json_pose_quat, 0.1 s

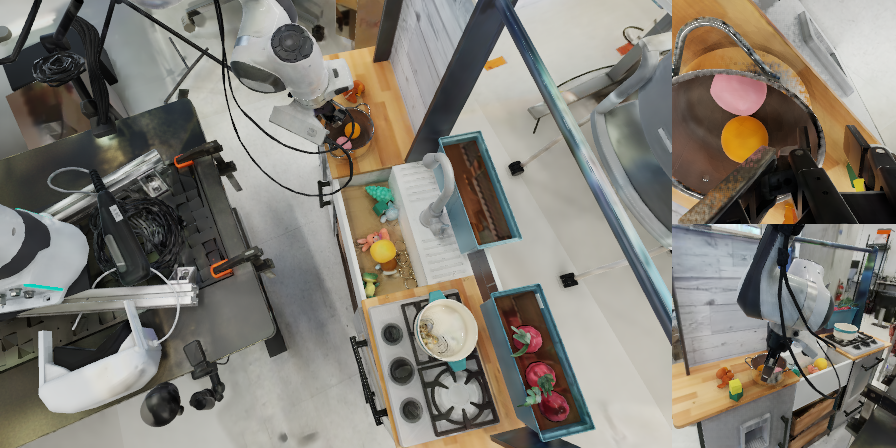R 623 194 58, 22 14 -97, -64 77 -4, 30. Camera 450 -341 883, 11 30 -95, 93 -35 0
{"arm": {"position": [0.623, 0.194, 0.058], "rotation": [0.130, -0.341, 0.931, 0.026], "gripper": 0.030}}

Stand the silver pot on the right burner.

{"arm": {"position": [0.632, 0.193, 0.048], "rotation": [0.136, -0.339, 0.931, 0.012]}}
